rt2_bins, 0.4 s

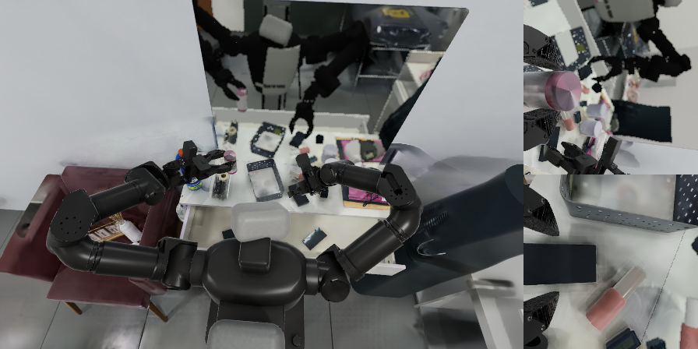R 440 -167 28, 31 15 -94, 43 -90 -1, 73. L 441 135 267, 61 -73 -31, -77 -64 0, 46. Camera -194 -28 1129, 55 3 -84, 7 -100 1

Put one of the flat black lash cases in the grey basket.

0 127 128 125 128 128 128 52 128 128 128 128 128 128 160
